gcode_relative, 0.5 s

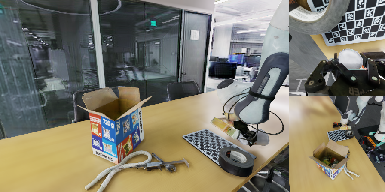R 434 -268 55, -9 -46 -88, 98 -18 -1, 64. Camera 55 429 489, 88 -37 -29, -40 -92 -2

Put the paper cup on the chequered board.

G91 G1 X5.1 Y17.6 Z-18.5 A0.0 B0.0 C0.0 S63.4
